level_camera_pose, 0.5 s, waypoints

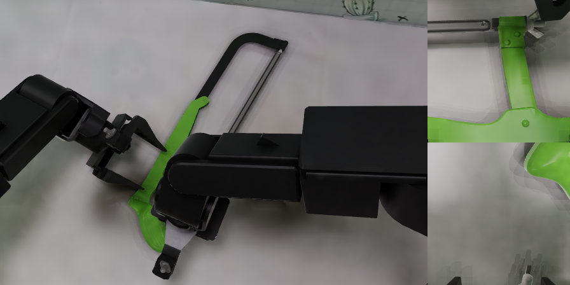R -39 740 87, 1 100 0, -92 1 38, 40. L -120 760 171, 76 51 -41, -49 2 -87, 74. Camera 781, -1 96 27, 100 1 0
R490685272501600500408501538040 L470690293576551459451502413074

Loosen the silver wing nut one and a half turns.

R490684272501600501407500538040 L469692292575553459452501413074
